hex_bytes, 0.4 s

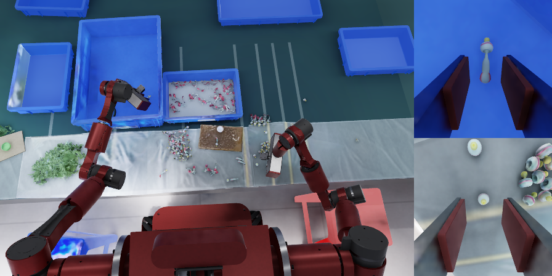R 275 1243 332, 1 100 0, 20 0 98, 30. L -282 1254 641, 29 90 32, 74 0 -67, 26. Camera 1284, 1 94 34, 100 -1 0

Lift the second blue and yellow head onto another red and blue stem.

8227EF8DA800800800BDB84382A77A7FD7FC7F6B92
